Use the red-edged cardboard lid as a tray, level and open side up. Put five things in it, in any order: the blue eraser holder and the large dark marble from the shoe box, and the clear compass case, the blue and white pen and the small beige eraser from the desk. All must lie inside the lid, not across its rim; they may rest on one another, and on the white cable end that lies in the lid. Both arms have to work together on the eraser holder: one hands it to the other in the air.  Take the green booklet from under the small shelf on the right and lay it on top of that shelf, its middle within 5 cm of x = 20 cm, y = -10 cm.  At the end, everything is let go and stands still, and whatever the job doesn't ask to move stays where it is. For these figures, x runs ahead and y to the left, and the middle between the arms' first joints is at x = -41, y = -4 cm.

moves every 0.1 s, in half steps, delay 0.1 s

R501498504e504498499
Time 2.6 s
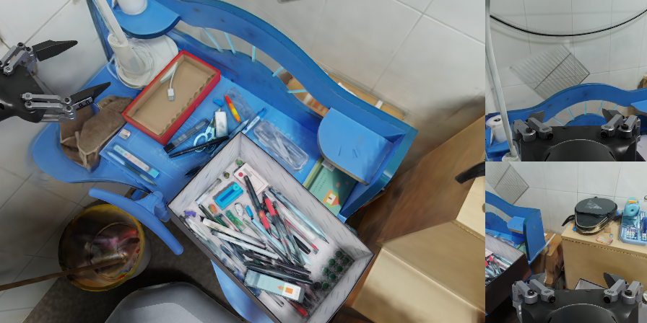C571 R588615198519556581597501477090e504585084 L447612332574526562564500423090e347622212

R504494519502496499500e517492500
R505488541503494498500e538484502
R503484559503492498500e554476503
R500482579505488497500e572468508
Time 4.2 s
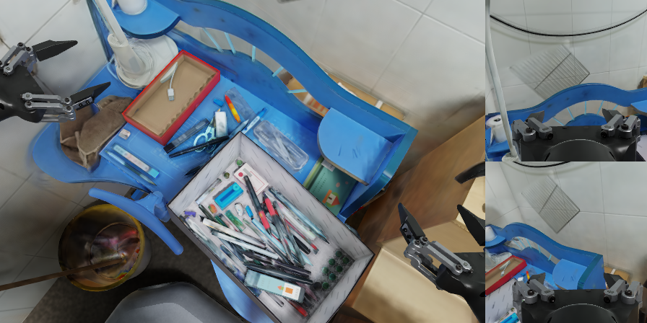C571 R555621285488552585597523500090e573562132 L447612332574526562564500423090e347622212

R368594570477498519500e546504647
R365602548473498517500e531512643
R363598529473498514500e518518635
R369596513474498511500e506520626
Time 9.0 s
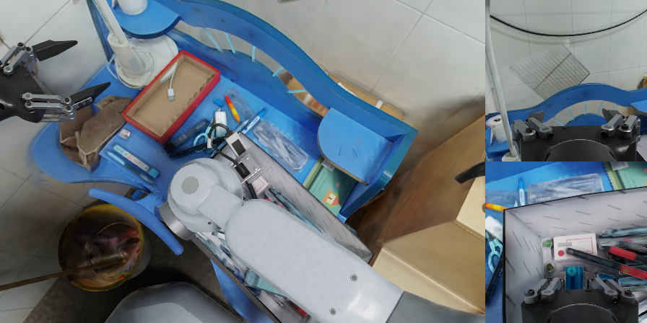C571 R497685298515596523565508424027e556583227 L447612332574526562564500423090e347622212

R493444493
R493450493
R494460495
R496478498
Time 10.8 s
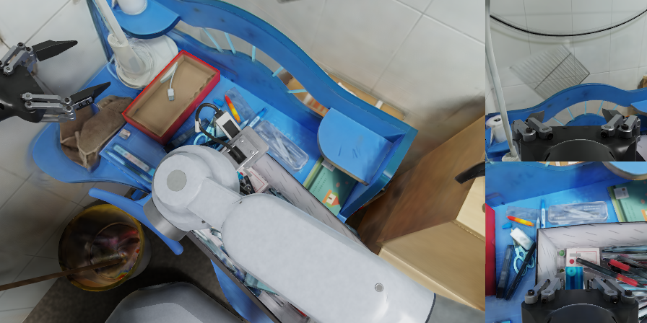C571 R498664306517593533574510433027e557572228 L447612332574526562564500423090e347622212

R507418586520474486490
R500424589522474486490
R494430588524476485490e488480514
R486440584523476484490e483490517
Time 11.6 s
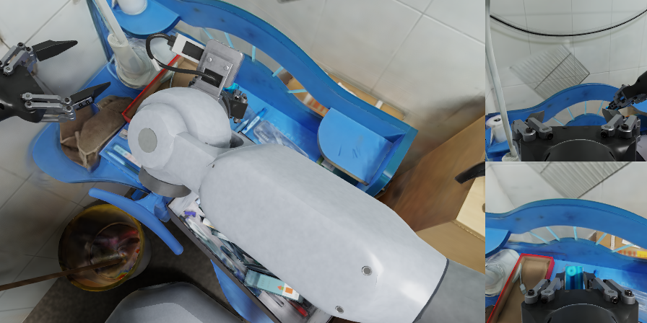C571 R495639338517575564593509464027e553561233 L447612332574526562564500423090e347622212

R497498507
hold
hold
hold
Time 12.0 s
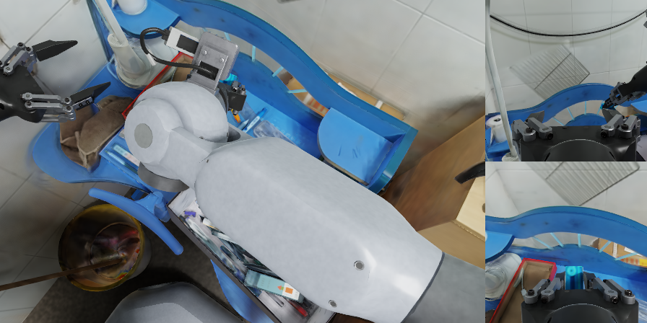C571 R495638339518575564593508465027e552561234 L447612332574526562564500423090e347622211

L517512496502494499500
L530524491502490499500
L553532477500488497488e504500485
L560536477502484496488e505502489
L559538472500488497491
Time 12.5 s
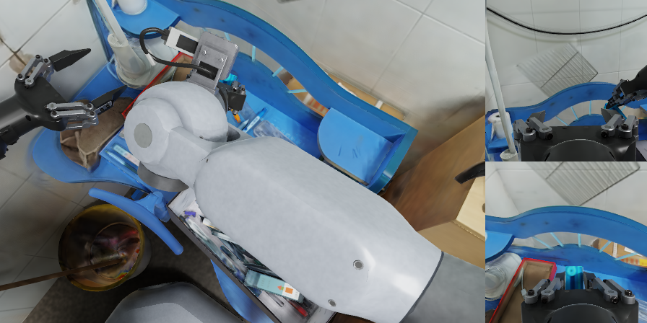C571 R495638339518575564593508465027e552561234 L454618331566524571573502432081e350624209

L559538475499488496489
L560536477502484496491
L561538476501486494494e532526499
L563540475501486494490e533528506
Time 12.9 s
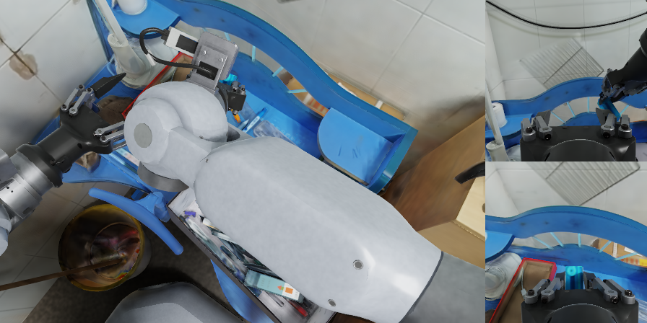C571 R495639339518575564593508465027e552561234 L464625327558521579581501441071e357630206

L564546476500484497491
L563542475499486496493
L563542477499486496487e550532508
L561544479500484497488e550532518
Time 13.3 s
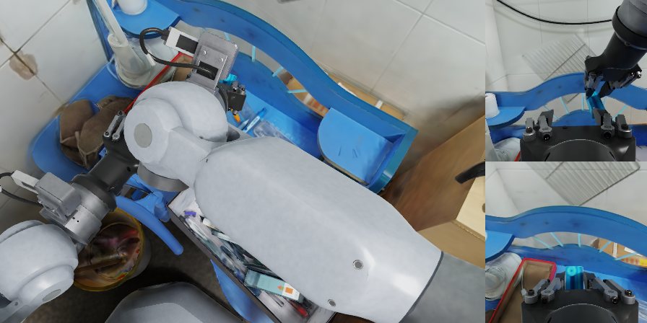C571 R495639339518575564593508465027e552561234 L475633324547519586588500452059e367636206

L559540480500488497492
L555534490500490497500
L547528503502490499500e542526539
L532516504e511516553
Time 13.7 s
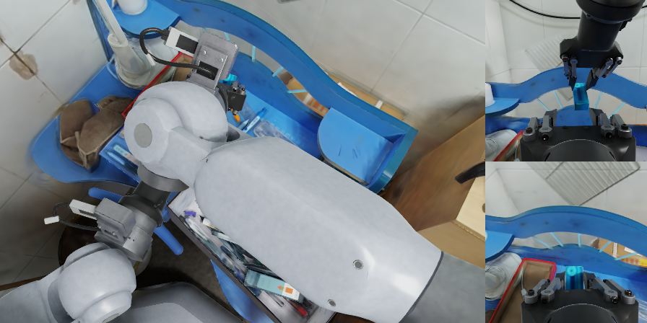C571 R495639339518575564593508465027e552561234 L484640323538517591592499461051e377641209

L527506513
L522500524
L516502523e505508548
L512500521e497504551
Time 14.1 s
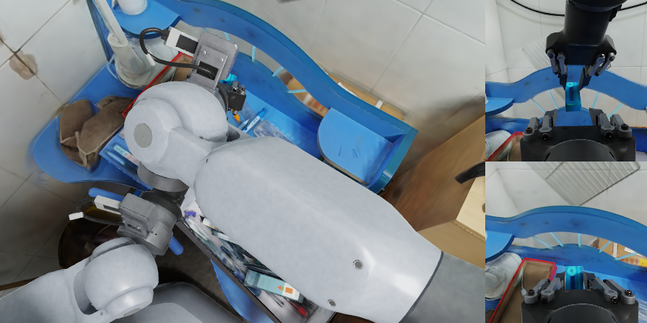C571 R495639339518575564593508465027e552561234 L488641326538517591592499461051e379644217

L513498518
L510500515
L506502508
L504500509e493498535
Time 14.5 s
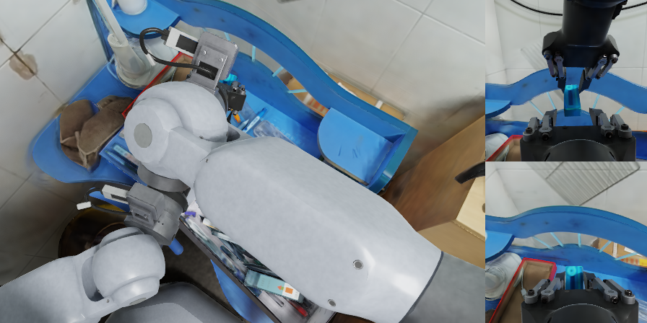C571 R495639339518575564593508465027e552561234 L490641329539517591592500461051e380644224

L504500512e491498543
L508498514
L508500511
L505500507500500500463
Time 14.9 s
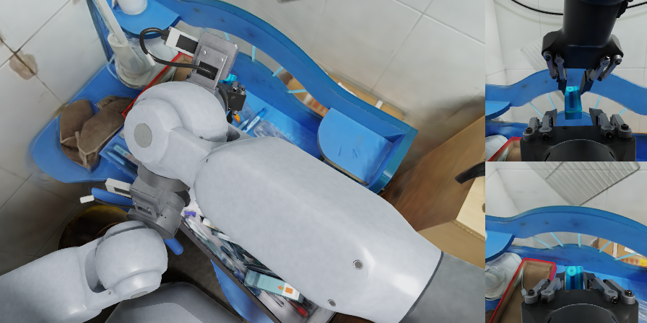C571 R495639339518575564593508465027e552561234 L491641331539517591592500461051e379644229

L502500503500500500463
L501502502500500500474e497498510
L500502500500500500489e496498508
L500502500500500500489
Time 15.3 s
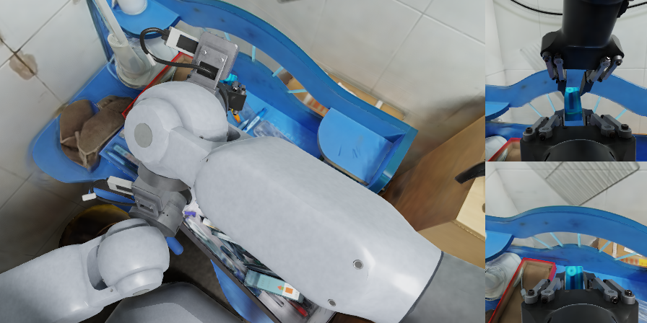C571 R495639339518575564593508465027e552561234 L492641332539517591592500461026e380644230

L500502500500500500489
hold
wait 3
R500500500501500502514
R500500500501500502514
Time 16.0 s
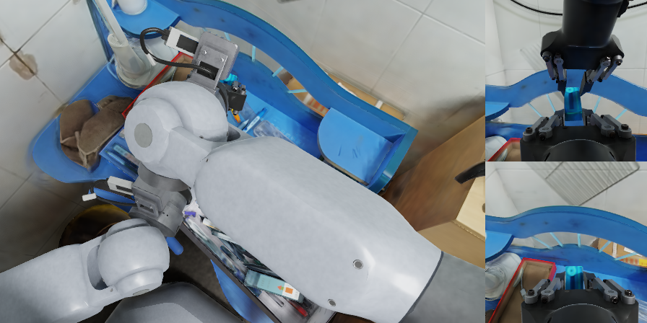C571 R495639339517575564593509465033e552561234 L491641332539517591592500461026e379644230

R500500500500500500511
hold
hold
hold
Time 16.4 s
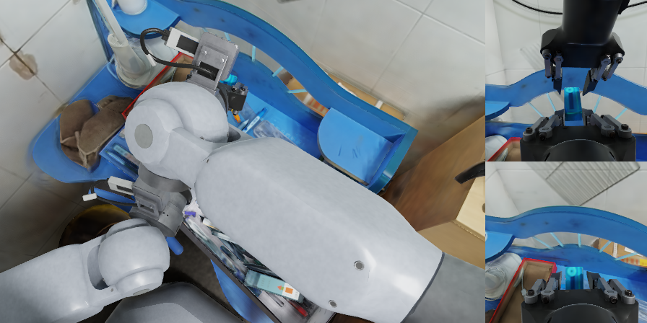C571 R495638339517575564593509465040e552560233 L492641332539517591592500461026e379644230

hold
R498486487
R494472475
R504458460
R513452449
R516458454e533488467
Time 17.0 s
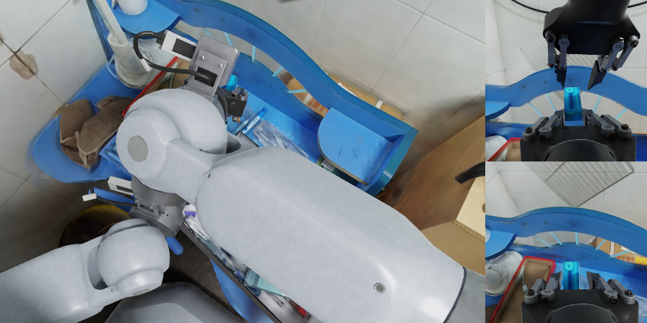C571 R496632331518575564593508464040e555558230 L492641332539517591592500461026e379644230

R512468465e526494471
R506486481
R501496494
hold
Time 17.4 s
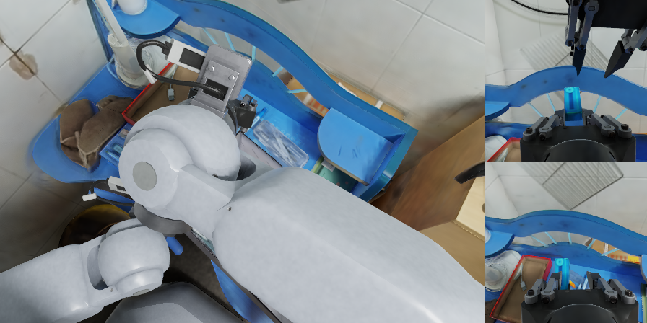C571 R497628327517575564593509465040e560556225 L492641332539517591592500461026e379644230

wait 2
R510506497500500503500e509502491
R535526494496500508500e526510471
R573554485490502517500e547524442
R603582468483506527500e563536413
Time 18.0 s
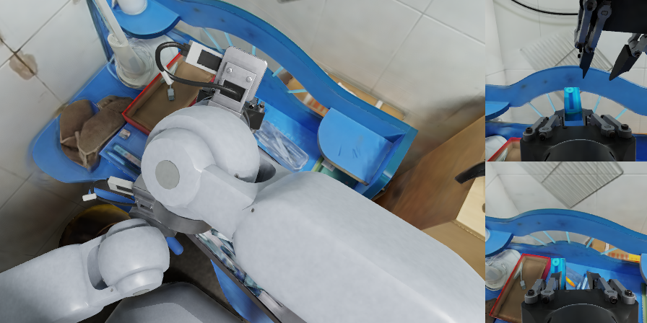C571 R503632326511577562593514466040e565559218 L492641332539517591592500461026e379644230

R623596449481510536500e570542388
R628602428483512542500e566542369
R624600406484514546500e555538357
R615590393485516548500e542532356
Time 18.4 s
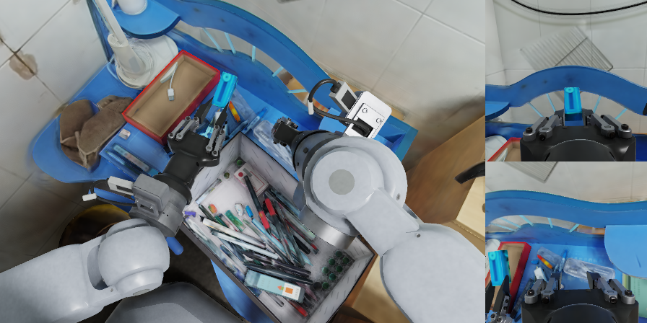C571 R527651312490585552583537457040e577566194 L492641332539517591592500461026e379644230

R598572390490518544500e527526363
R581554397494518539500e514518379
R557536415495516531500e505510408
R536522447497510520500e502506444
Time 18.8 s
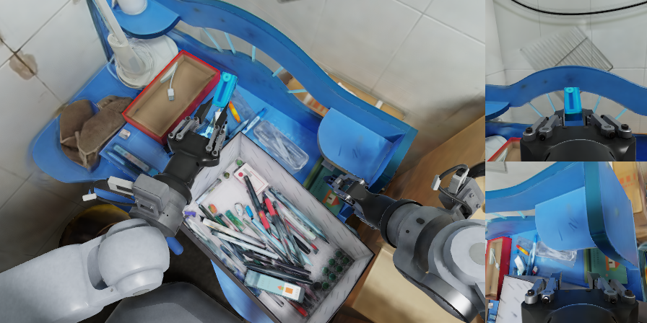C571 R543662292472581551564555446040e582570172 L492641332539517591592500461026e379644230

R512510479499504508500e500504480
R503506493
R499504498
R499504498
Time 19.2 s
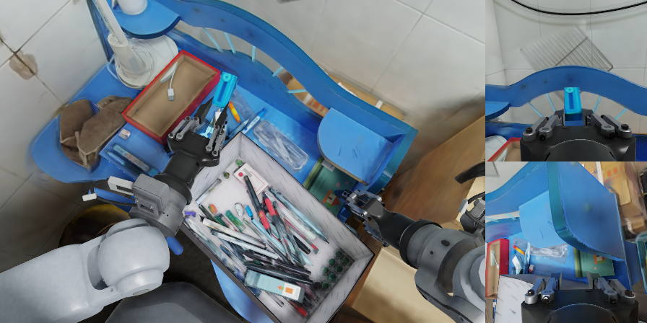C571 R545663290469581551561557445040e582570166 L492641332539517591592500461026e381645230

R499502498
R499502498
R499502498
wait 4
L493508517492496499490
L484518536486490498490
L475520555483482497490
L471530560480480497490e538510529
L477522551485484496490e522504541
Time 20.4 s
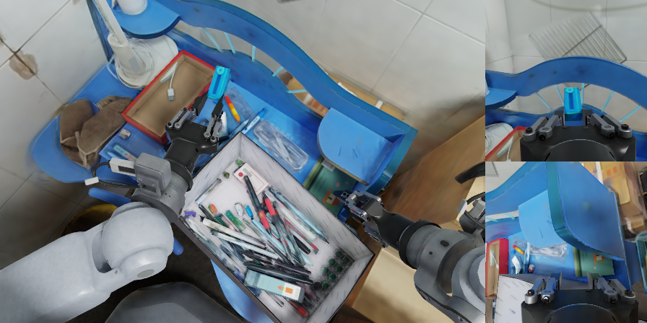C571 R545663290469581551561557445040e582570166 L488647340530529591595493470026e386646232

L476522552486484500490
L472532554482482498490
L475528547485484496490e521500536
L476526539482482498490e525498546
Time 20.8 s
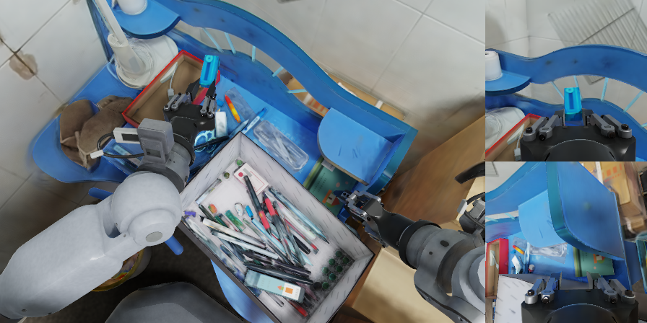C571 R545663290469581551561557445040e582570166 L483653349521539590598488482026e394647237

L480524537477478499490
L482522537475476496490
L478528535472476495490e560498539
L477530536472474495490e547492552
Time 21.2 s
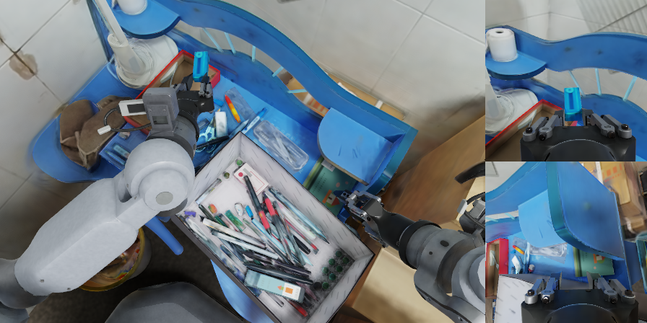C571 R545663290469581551561557445040e582570166 L478659355508556583599485501026e404647244

L475524540476476497490
L478530538475476496490
L478534535472474495490
L479534532472474495490e538476564
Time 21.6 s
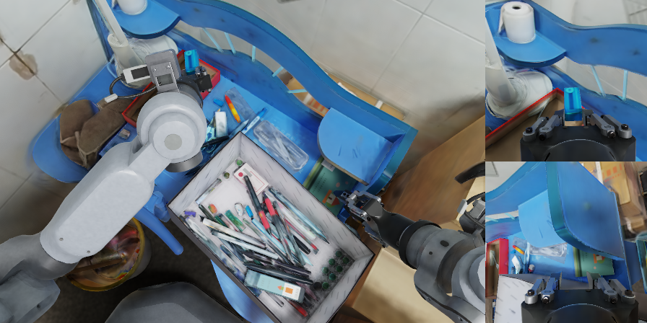C571 R545663290469581551561557445040e582570166 L473665363495570571597485521026e415645252

L481534531473476497490e551476550
L477532536481482501490
L492542523483486497490
L490544517492492499490
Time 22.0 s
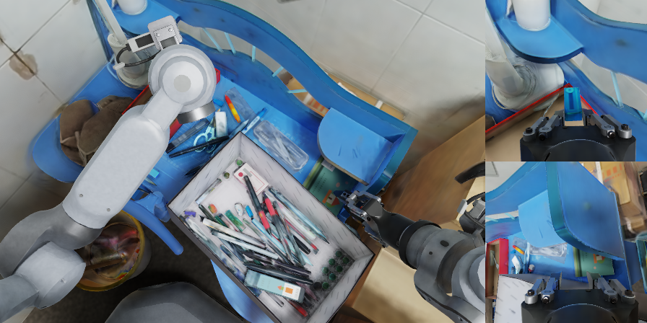C571 R545663290469581551561557445040e582570166 L470672368488580559593488536026e423642260

L497538512
L495532506e467494523
L493526505e461492531
L495522506
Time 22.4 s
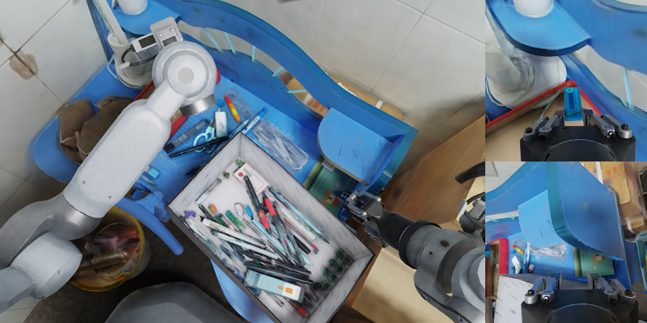C571 R545663290469581551561557445040e582570166 L469678370488581557592488537026e421641263

L501518504
L500516503e478492521
L497514502e473490524
L495514503
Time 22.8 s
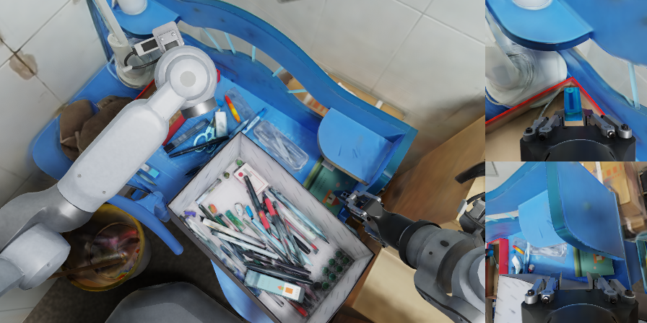C571 R545663290469581551561557445040e582570166 L469681371488581558592488537026e417640266

L502516499
L500512500
L497506500498500501514e490496510
L497504500498500501509e490496510
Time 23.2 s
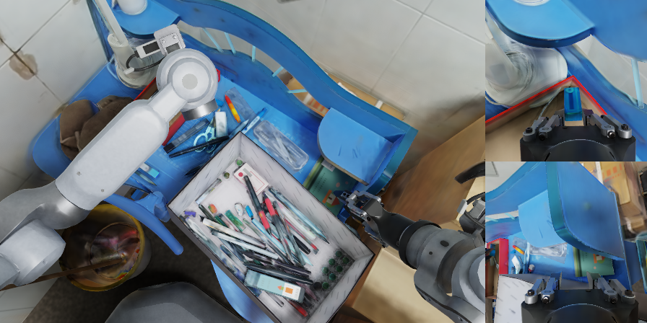C571 R545663290469581551561557445040e582570166 L470683371488581557592488537031e415639267

L498500501501500502506
hold
hold
hold
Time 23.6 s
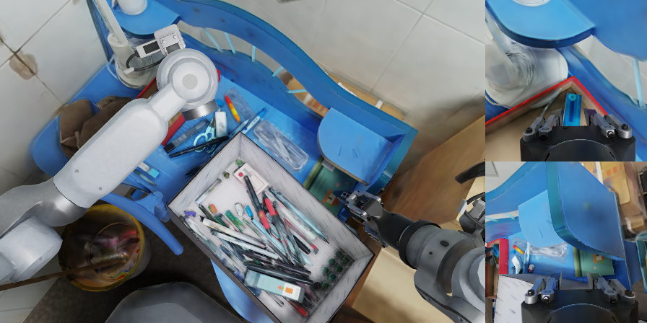C571 R545663290469581551561557445040e582570166 L469683371487581557592488537035e414639268

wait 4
L505486494500502500505
L511470487500504500505
L518470487501520504500
L522482489503532510500
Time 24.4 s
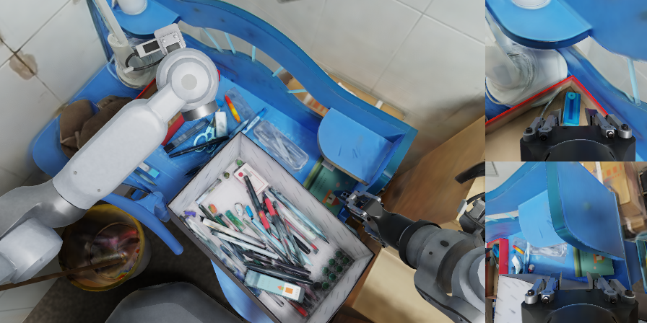C571 R545663290469581551561557445040e582570166 L472679369490581558595490530039e412638269

L519490492504534512500e447486526
L523492491503536510500e441480535
L521488495505536514500
L526488491504536512500
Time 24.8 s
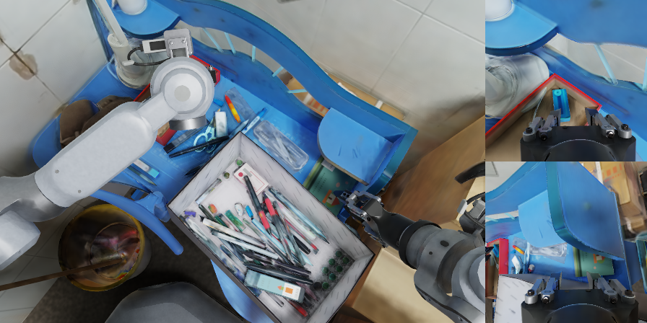C571 R545663290469581551561557445040e582570166 L476679367498579561600498505039e403636273

L528490487503536510500e452470537
L520488490505536511500e444460545
L520486490507536513500
L526490484504536512500
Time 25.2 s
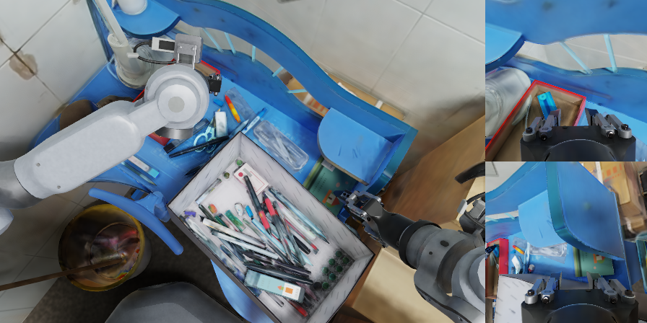C571 R545663290469581551561557445040e582570166 L481677364508578562598506479039e395629281

L530490481499536513500e470450551
L529488482497534517500e473420579
L528482485498534518506
L531484478498534518506
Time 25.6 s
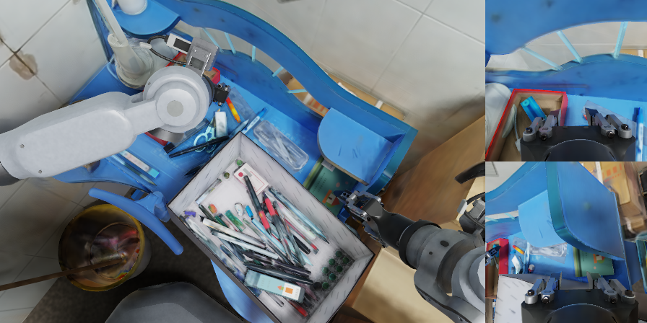C571 R545663290469581551561557445040e582570166 L488676359515581556588514455040e391617292

L529486475497532520510
L531486475498534521507e522378578
L529486482500534520512e531370571
L524488485500532520510
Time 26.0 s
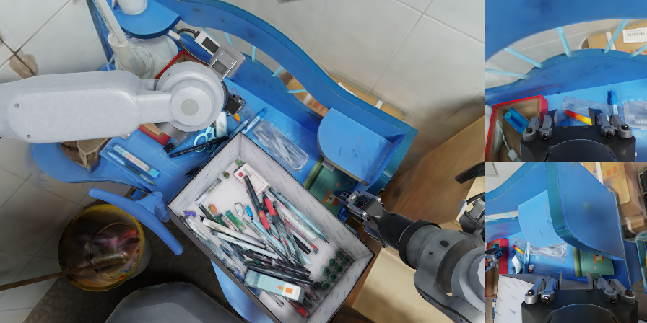C571 R545663290469581551561557445040e582570166 L496675351517586548569524432054e396592307

L521490488496532518506
L524492485492534513500e547364535
L519488496494534509500
L516490498494534509500
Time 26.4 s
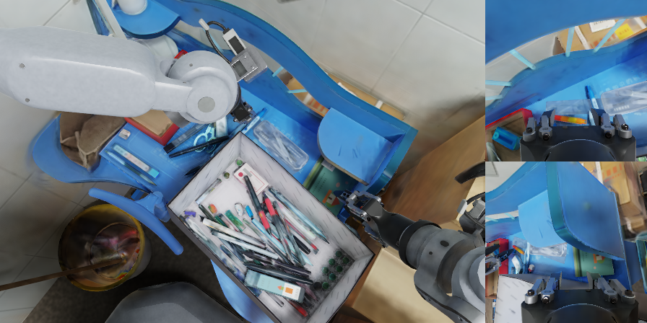C571 R545663290469581551561557445040e582570166 L502674347521590538551523417057e404571313

L517494496491534509500e550398504
L516494498491534509500e550410498
L514494502493534507500
L516496498490532507500
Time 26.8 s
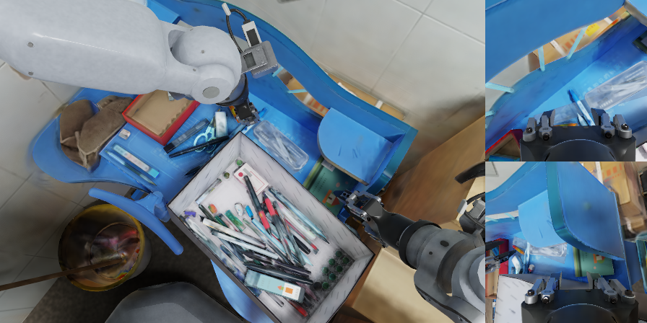C571 R545663290469581551561557445040e582570166 L507674343525594524526517405057e413554314

L519500492489532505500e546458492
L521496495491534504500
L515500494496534508500
L517500493500534510500
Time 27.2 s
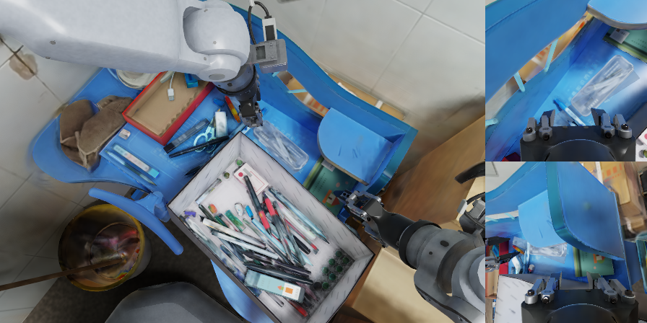C571 R545663290469581551561557445040e582570166 L510675340525596510501510401057e422548312

L521502485501534509500e566466479
L521502488503534508500e567464477
L515502490504536509500
L515502487503536508500
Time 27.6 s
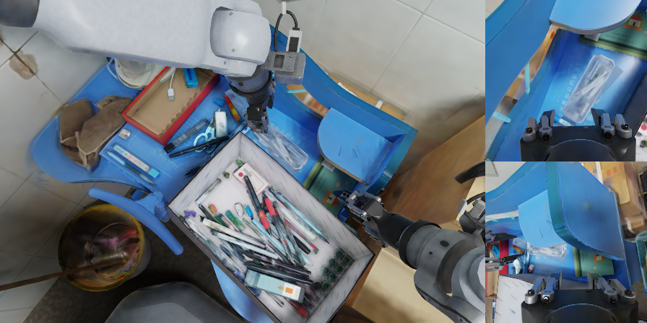C571 R545663290469581551561557445040e582570166 L515676335521598504473510404057e434544309

L517504483503536508500
L519504482501534509500
L513502491501518504500
L511502495502516503500
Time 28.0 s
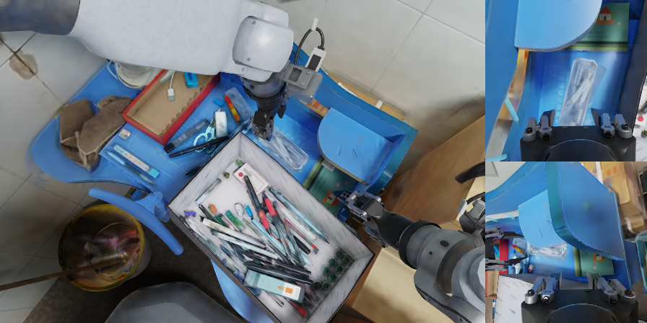C571 R545663290469581551561557445040e582570166 L519676331517599500453508412057e442543306

L507504490502522506500
L512504486501522504500e513514498
L507502495501512502500e496516505
L508502494500510500500
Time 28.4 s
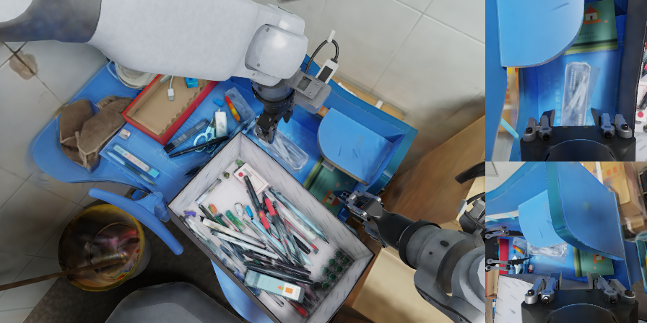C571 R545663290469581551561557445040e582570166 L520677329514599499441507420057e445544304

L510500490500514503500
L512502489501516504500
L509504491502516503500e502518503
L505502494501510502500e491522509
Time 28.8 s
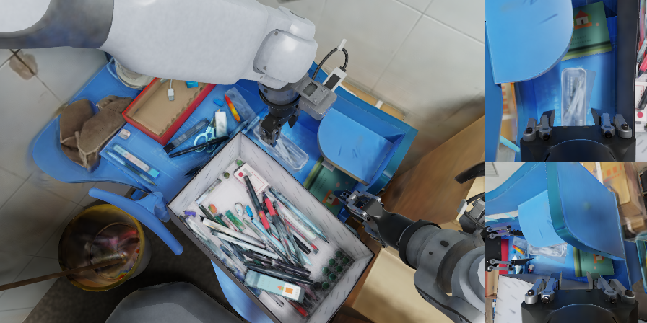C571 R545663290469581551561557445040e582570166 L521678327511599499431506428057e446546304

L505500494
L503498500
hold
hold
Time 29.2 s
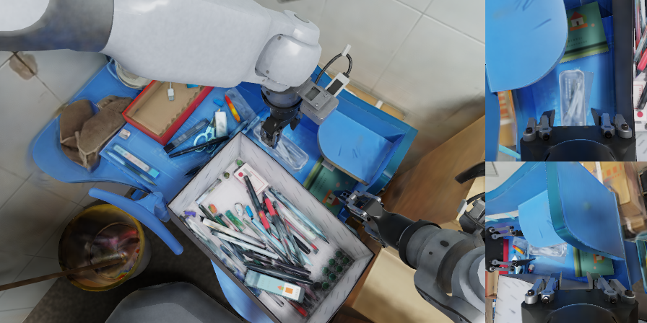C571 R545663290469581551561557445040e582570166 L522678326511599498431506428057e446549305

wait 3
L501518502
L500536503
L497542500
L499538498e496542508
L500530500e491540509
